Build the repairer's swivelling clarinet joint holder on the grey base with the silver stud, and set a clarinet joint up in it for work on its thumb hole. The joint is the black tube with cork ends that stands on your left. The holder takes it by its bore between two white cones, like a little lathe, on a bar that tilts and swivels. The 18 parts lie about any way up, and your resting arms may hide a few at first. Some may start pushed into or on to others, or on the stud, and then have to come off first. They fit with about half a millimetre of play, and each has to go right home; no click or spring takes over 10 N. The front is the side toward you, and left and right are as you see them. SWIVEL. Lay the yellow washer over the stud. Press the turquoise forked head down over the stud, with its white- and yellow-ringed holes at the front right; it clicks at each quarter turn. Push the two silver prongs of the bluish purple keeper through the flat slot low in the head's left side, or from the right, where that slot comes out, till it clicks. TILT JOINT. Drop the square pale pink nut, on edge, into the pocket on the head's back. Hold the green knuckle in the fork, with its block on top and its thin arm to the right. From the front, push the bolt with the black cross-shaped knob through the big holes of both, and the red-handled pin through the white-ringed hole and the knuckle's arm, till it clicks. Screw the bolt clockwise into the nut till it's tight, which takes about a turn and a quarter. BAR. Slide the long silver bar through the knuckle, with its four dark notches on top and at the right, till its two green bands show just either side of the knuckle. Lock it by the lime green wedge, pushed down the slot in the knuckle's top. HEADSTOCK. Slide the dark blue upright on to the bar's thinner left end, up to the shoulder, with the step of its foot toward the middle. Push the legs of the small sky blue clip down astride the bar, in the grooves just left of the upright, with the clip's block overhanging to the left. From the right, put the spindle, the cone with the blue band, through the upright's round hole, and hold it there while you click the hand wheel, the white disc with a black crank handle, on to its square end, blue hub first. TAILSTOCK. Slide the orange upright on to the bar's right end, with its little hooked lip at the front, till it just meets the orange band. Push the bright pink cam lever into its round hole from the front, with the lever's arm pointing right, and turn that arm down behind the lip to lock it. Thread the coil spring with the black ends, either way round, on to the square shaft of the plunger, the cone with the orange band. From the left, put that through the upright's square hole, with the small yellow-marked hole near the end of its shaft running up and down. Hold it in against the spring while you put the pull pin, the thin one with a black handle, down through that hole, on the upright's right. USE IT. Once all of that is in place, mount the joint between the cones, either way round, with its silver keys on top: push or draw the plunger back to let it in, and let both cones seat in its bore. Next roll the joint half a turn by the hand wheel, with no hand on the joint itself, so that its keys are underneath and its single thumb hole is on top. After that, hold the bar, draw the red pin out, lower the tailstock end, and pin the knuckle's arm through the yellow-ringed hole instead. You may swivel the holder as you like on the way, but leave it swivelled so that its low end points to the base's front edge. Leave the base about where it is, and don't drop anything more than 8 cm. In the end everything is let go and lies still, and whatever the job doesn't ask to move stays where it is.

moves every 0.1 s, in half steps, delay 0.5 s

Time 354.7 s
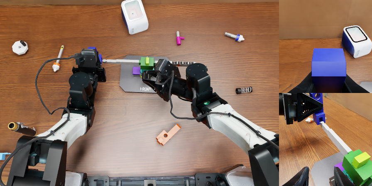C572 R504686324417535544547500588031 L459685346502523597600500497024

hold
hold
hold
hold
L501502498
